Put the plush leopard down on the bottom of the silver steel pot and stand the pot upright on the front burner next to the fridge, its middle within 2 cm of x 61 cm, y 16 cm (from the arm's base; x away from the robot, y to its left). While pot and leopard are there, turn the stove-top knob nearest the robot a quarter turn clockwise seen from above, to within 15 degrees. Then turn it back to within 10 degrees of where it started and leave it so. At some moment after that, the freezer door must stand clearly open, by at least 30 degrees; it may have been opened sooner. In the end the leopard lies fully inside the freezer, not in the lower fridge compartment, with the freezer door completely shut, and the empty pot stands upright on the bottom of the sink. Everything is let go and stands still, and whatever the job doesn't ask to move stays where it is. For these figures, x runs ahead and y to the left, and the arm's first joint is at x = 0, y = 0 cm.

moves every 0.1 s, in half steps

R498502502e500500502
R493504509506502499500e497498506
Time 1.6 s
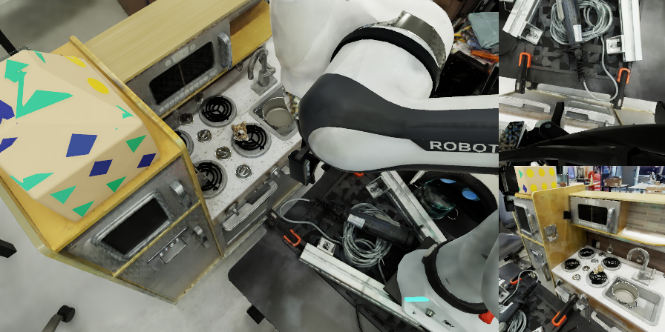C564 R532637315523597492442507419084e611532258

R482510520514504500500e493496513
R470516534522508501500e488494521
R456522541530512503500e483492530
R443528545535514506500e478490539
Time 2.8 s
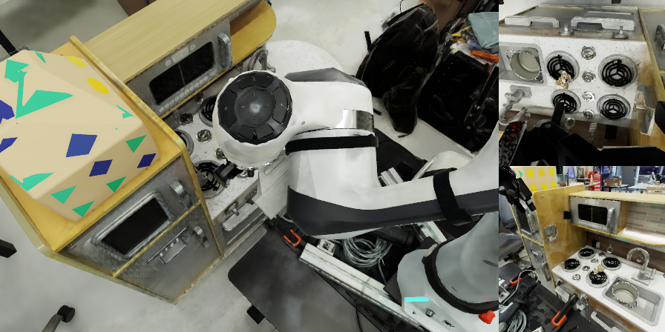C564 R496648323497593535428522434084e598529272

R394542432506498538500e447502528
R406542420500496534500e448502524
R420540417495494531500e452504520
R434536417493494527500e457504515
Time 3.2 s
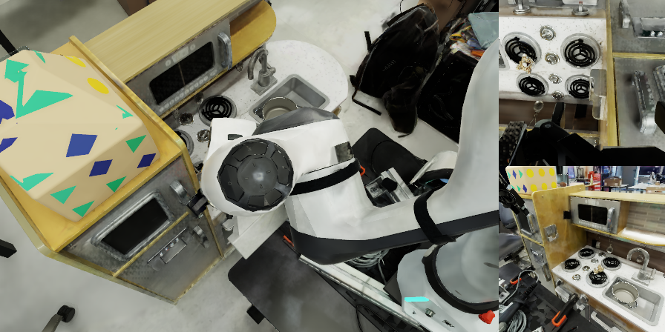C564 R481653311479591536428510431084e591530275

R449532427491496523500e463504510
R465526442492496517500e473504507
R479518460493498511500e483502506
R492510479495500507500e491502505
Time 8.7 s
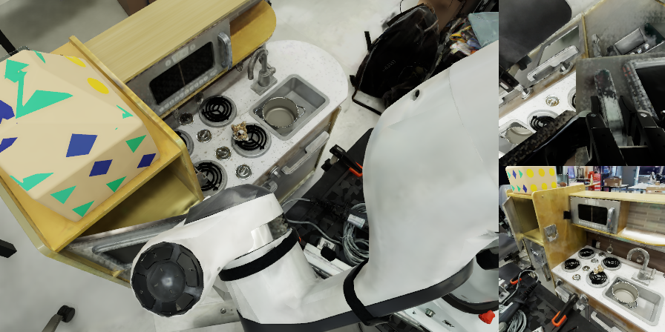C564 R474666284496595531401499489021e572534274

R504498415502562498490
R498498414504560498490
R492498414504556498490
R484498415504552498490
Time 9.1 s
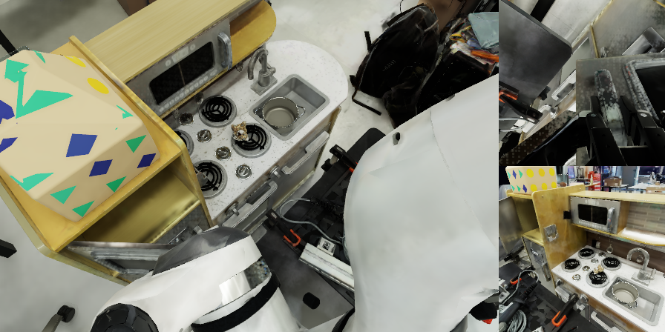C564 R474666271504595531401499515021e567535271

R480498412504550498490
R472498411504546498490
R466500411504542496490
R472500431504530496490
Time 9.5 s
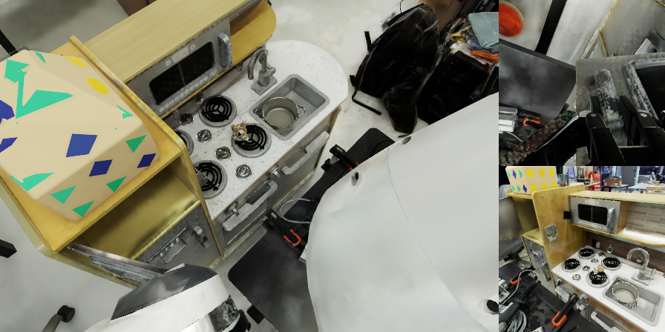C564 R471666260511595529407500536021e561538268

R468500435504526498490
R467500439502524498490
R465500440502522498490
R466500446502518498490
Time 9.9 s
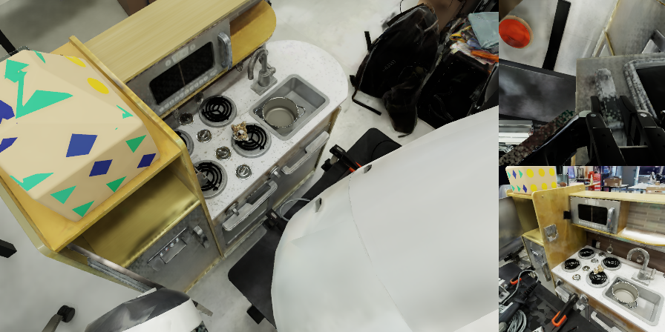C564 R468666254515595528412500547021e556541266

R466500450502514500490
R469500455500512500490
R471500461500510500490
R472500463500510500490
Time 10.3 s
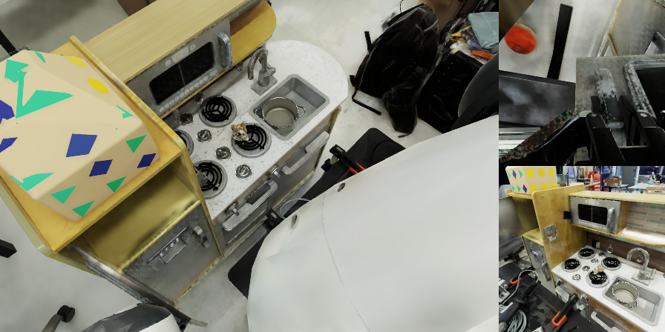C564 R465666250517595527415500553020e552543265

R472500465500510500490
R472500465500510500490
R474500467500508500490
R477500472502504500517e483516478
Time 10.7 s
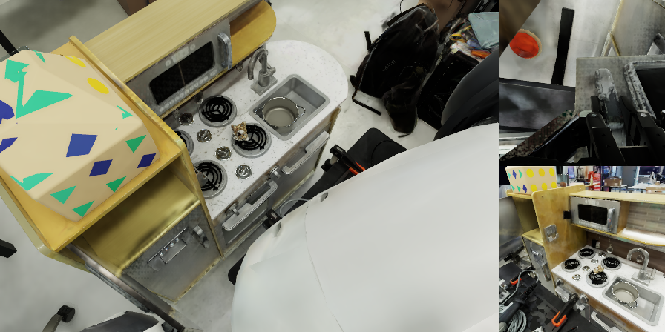C564 R463666247519595526418501557020e550545264

R481500478502502500517e488512479
R484500482502500502517
R488500485502500500511
R491500489
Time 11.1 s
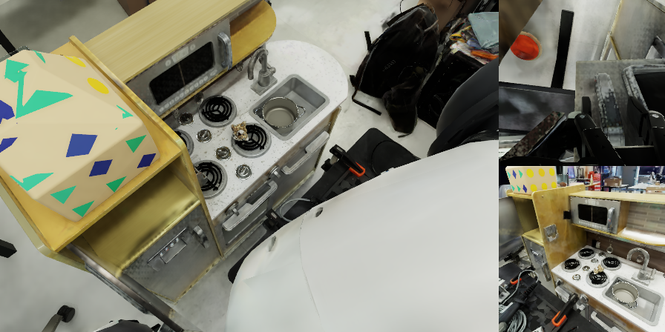C564 R462666245519595526418500557037e549546263

R493500493
R496500496
hold
hold
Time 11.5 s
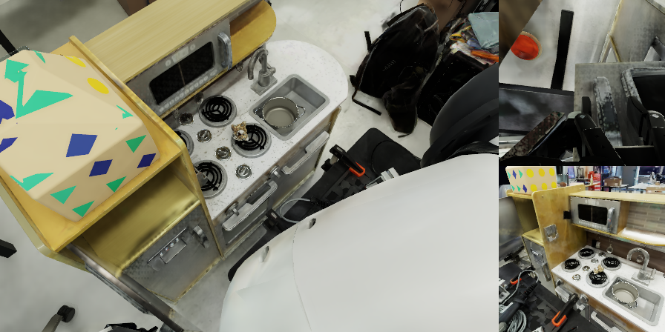C564 R461666245519594527418500557037e548547262

hold
hold
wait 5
R497466492
R494434483
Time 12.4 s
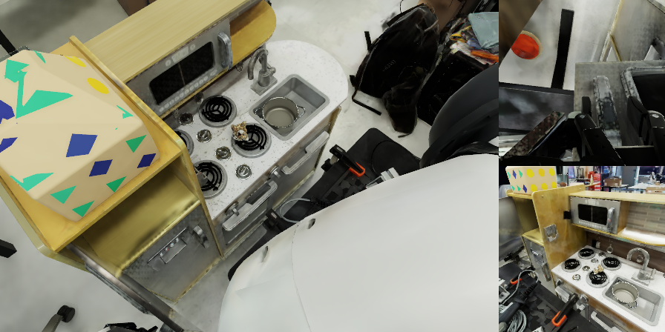C564 R461665245520594527418500557037e549546262

R494390481498496502500
R496358484494492503500
R508340499492486503500
R516334516490480503500
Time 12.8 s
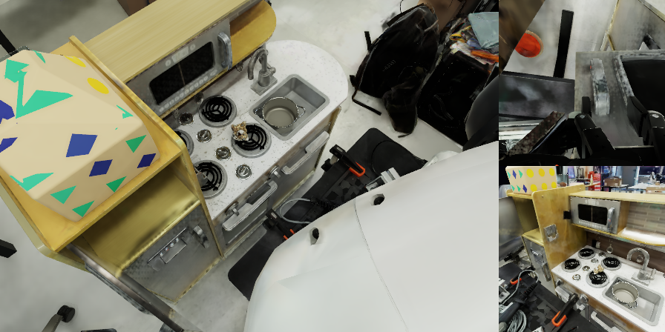C564 R459646242518595526417500556037e554543262

R529364541488478503500
R539398562488476503500
R549444581490478503500
R559480592490480501500
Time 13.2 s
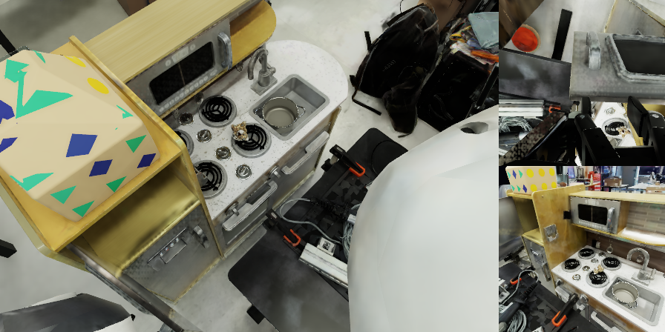C564 R463630250514596524412501548037e565536266

R561506594492482503540
R559520590491482505540
R560528586491482505540
R562530584491480507536
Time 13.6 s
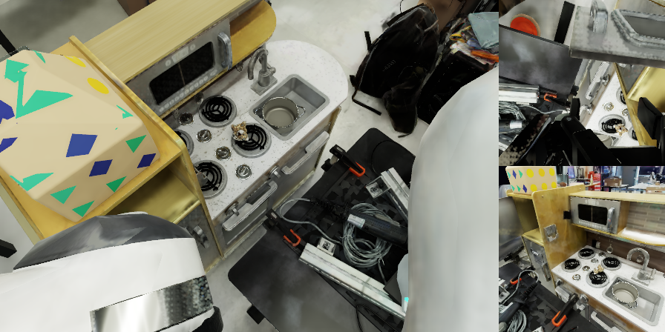C564 R470632263514597521410503543061e574533270

R561534580491480507527
R561538578491480507519
R563540575491482507510
R561542576491482509500
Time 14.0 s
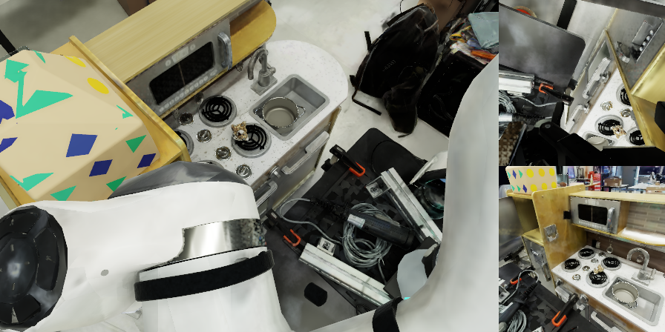C564 R477637274512598519407504537084e582531272

R561542574491482509500
R561542574493482509500
R561540572493482509500
R559538572493480509500
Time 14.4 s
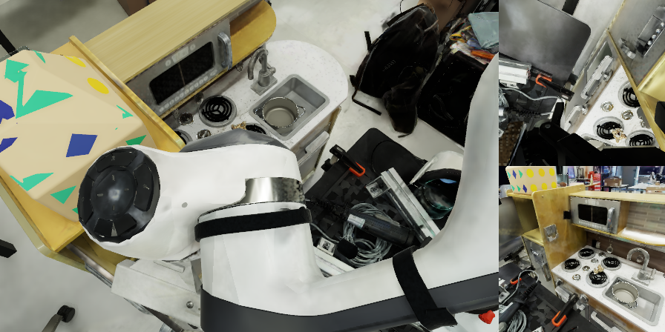C564 R484644285509598515405504532084e588530274

R559538574493480509500
R559538576495480509500
R557538576495480509500
R557538576495480509500
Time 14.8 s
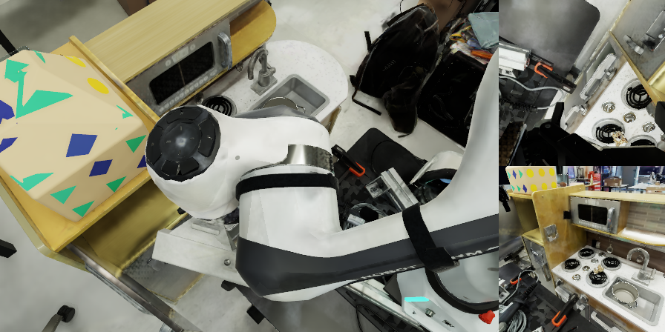C564 R491650294508599512404504527084e592530276

R553540576497480508500
R551540579499480508500
R547542579499480508500
R543544578499480508500
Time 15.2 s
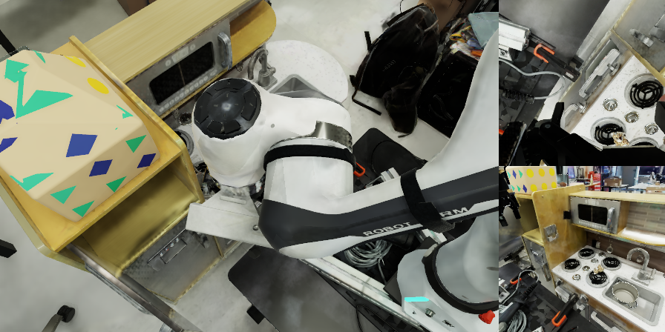C564 R498657306505599509402503520084e594530278

R539546578499480508500
R533548579501480508500
R527552581501480506500
R523558582501480506500
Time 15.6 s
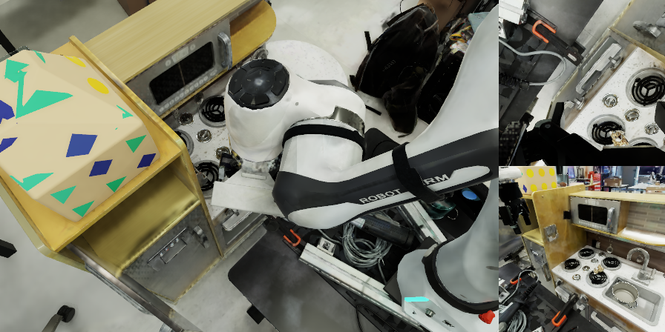C564 R503663317502600507401501515084e593530281

R517562583502482504500
R514564583502482504500
R509566579502484504500
R503566580500484504500
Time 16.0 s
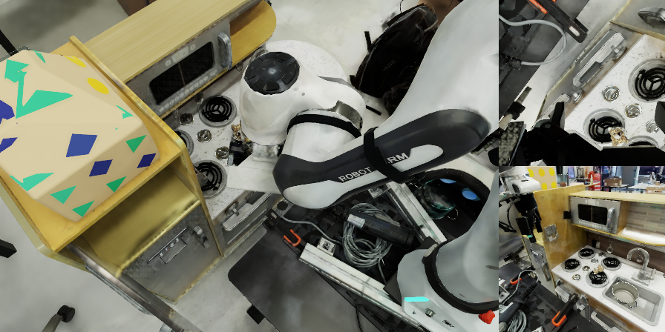C564 R506672328500600507400500510084e585531284

R497566583502484504500
R492564585502484504500
R488566588504486502500
R488568588504486502500
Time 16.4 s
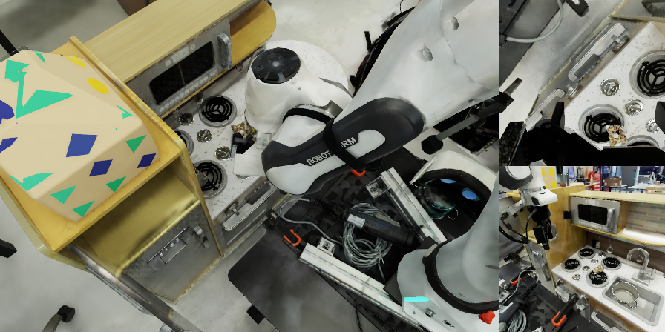C564 R506681339499600506400498506084e574534287

R486568588504486502500
R486570586504484502500
R485570584504484502500
R485572584502484502500
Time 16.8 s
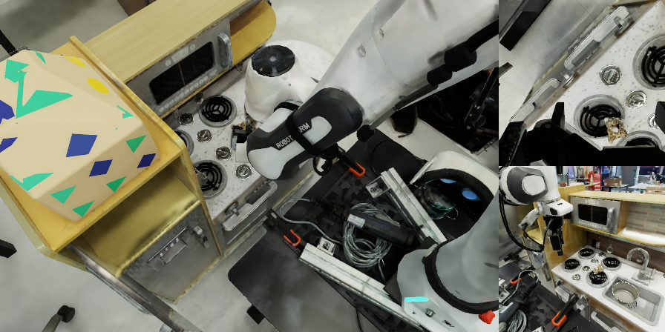C564 R505690351498600507400498502084e563540292

R483572582502486504500
R481570585502486504500
R477570583502486504500
R475568583502486504500
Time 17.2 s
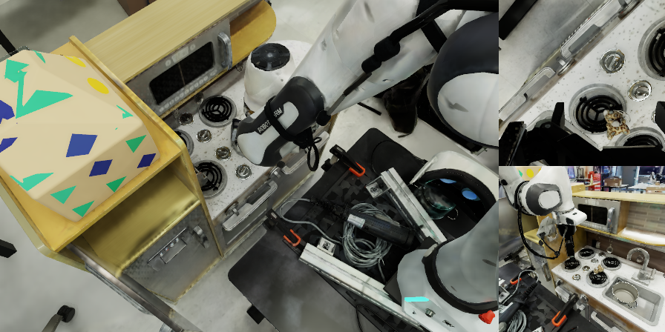C564 R504699362497600507400498498084e555547301

R471568582502486504500
R467568582502486504500
R463566583502486504500
R461566583501486506500
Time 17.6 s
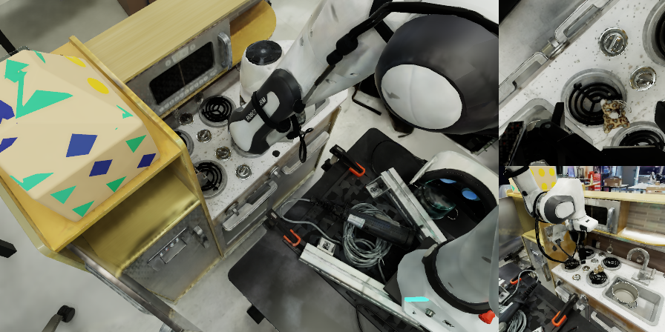C564 R501707373497600507400497494084e550556309

R459566583501486506500
R459564581501486506500
R469550560500488504500
R470546552500490504500
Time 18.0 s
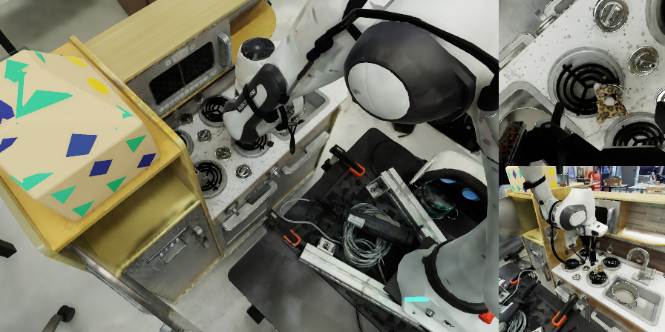C564 R497714384495600508401496491084e547565317

R471540544498490502500
R473536541498490502500
R478530535498490502500
R484528532498490502500
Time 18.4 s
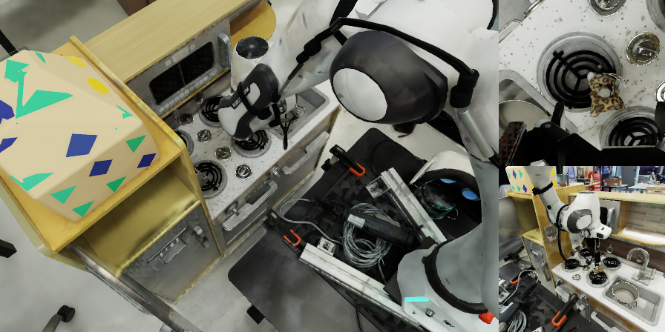C564 R494718389494599509401495489084e545570321

R487524526498490502500
R488522521498490502500
R490520519498490502500
R490518517498492500500
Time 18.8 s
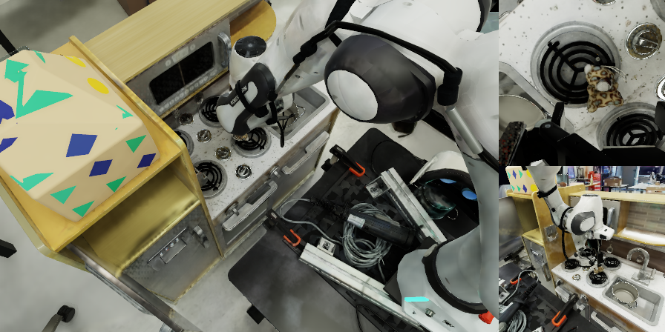C564 R492721393493599509401494488084e545574323

R492518517498492500500
R492518517498492500500
R493514513498492500500
R497512508498492500500
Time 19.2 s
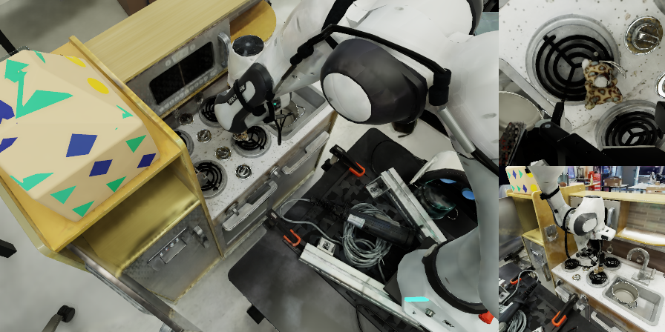C564 R491722395493599509401494488084e544576324

R498510504498492500500
R500508502498492500500
R502506502498492500500
R502506500498492500500
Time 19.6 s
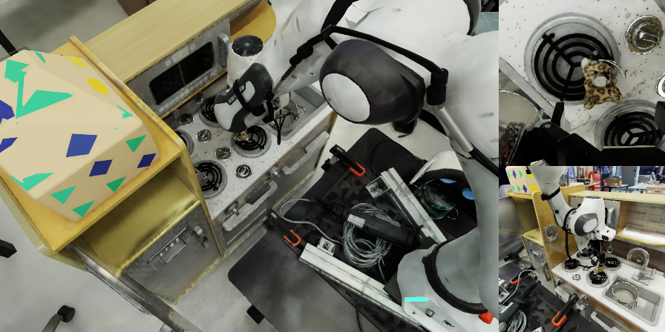C564 R491723395493599508401494487084e544577325

R502504502498494500500
hold
hold
hold
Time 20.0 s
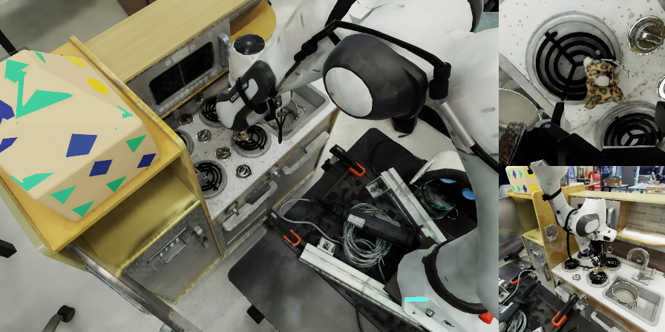C564 R491723395493599507401494485084e545577326

hold
hold
hold
hold
hold
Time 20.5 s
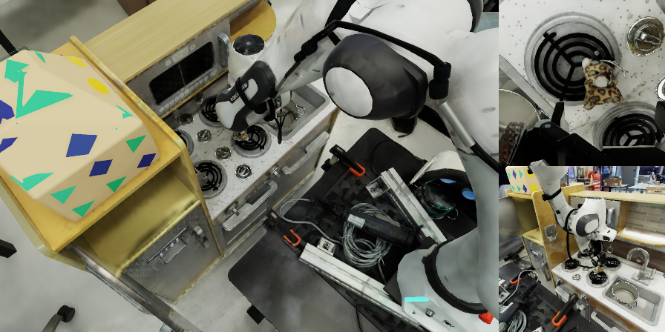C564 R491723395493599507401494485084e545577326

R500522500500500500480
R500544500500502500480
R498542500500502500482
R496550502502502502491
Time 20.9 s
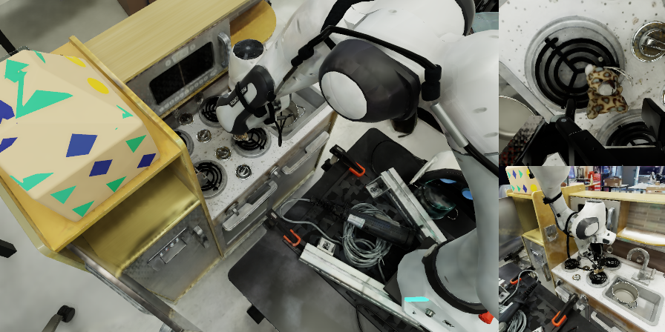C564 R492728394494600506401495484064e544580327

R493548507
R491546509
R491538509
R491532509
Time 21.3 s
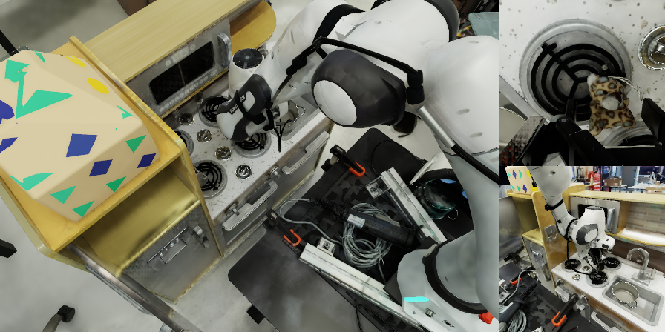C564 R492734394494600506401495484064e543585328

R493526509
R493524509
R493522509
R493522509
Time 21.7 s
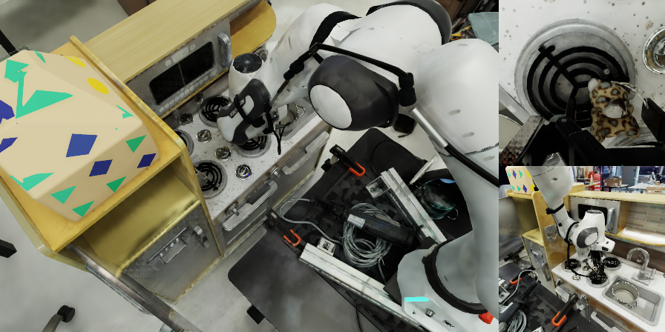C564 R492738394494600506401495484064e543588329

R493522509
R495518509
R495512509
R495506509
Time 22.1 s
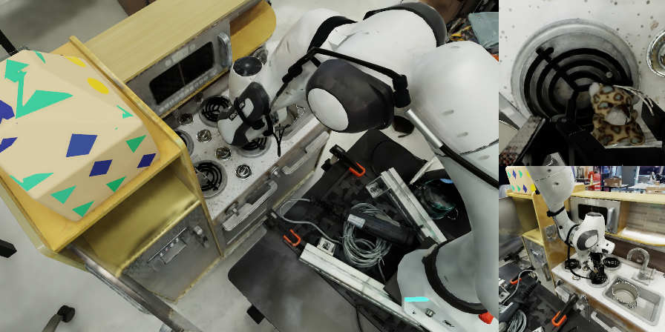C564 R492740394494600506401495484064e542590330

R495502509502502504460
R495500507502502504460
R496500504502502504460
R498500502502502502460
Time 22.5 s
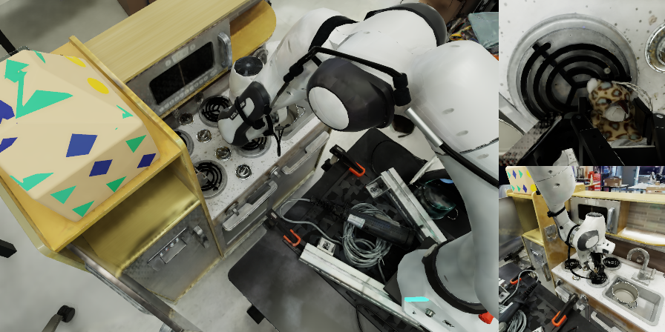C564 R491740395493599507401494484039e543590330

R500500500500502500460
R500500498500502500465
R502500498500502500470
R502500498500502500470
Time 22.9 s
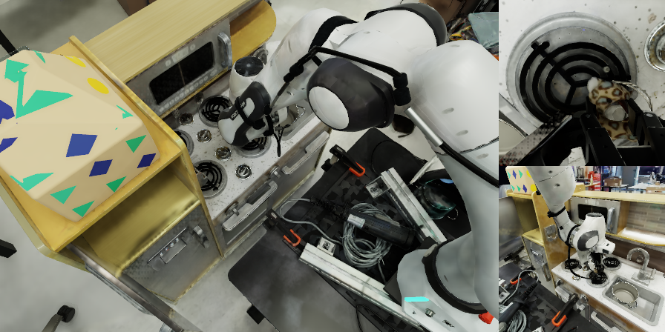C564 R491740395492599507401494485029e543590330

R502500498500500500470
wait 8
R504472500
R506442501
R524428515498496498490
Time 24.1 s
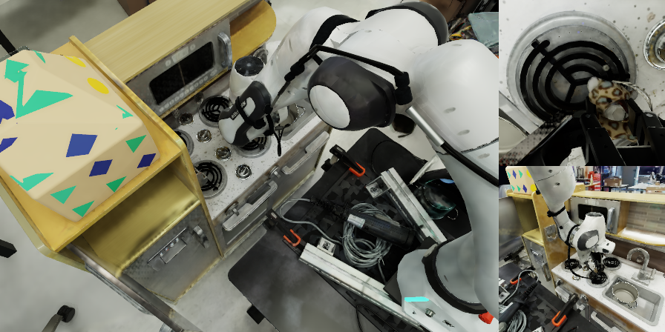C564 R491738396492599508401493485029e544589331

R541420527498492496490
R561436537493490495490
R573456542491486493490
R575474544491482493490
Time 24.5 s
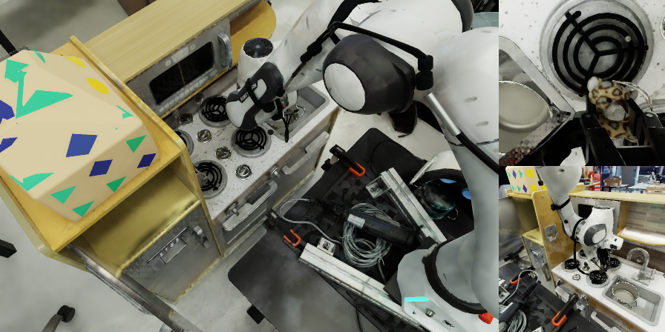C564 R498731403493599508402495482029e549584333

R573486544491480493490
R567490545491480493490
R562492547491480493490
R558492552493480495490
